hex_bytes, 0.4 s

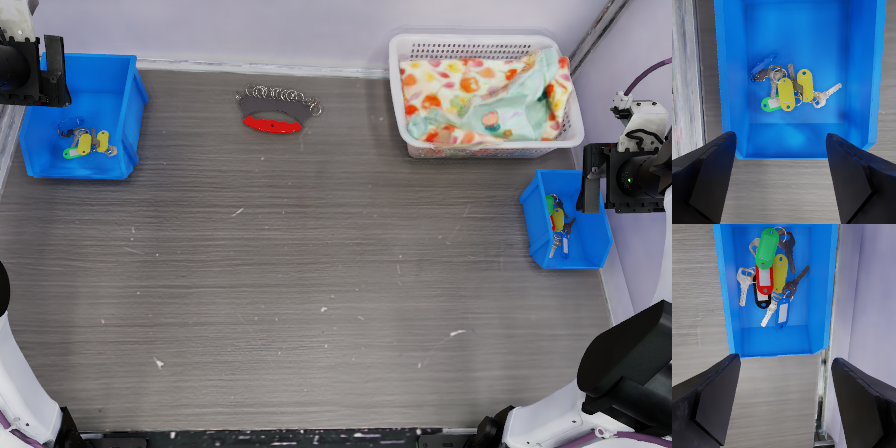R 475 676 359, 11 88 47, 99 -12 0, 69. L -414 664 511, -4 77 64, 100 4 1, 69. Camera 849, 7 91 41, 100 -7 0

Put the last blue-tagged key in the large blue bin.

7FA804800800800800368800800800800800800360
